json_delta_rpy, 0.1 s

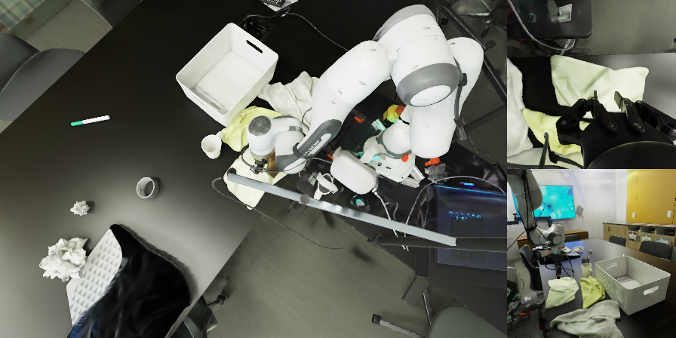R 340 370 108, -14 4 -99, 4 100 3, 45. Camera 203 616 1177, 15 -19 -97, -77 -63 0

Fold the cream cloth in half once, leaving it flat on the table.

{"arm": {"position": {"x": 4.5, "y": 24.0, "z": -8.0}}}
